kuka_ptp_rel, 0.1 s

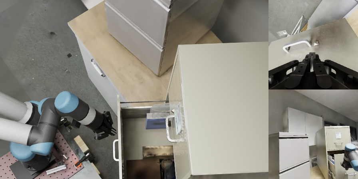R joints -228 -123 136 -138 -94 185, 338 -197 290, 33 -47 -82, 81 58 0, 1. Camera 196 -540 1645, 22 30 -93, 80 -60 0

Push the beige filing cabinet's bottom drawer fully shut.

PTP_REL {A1 0.04, A2 0.46, A3 -0.15, A4 -0.30, A5 -0.03, A6 0.03}
GRIP(0.2)
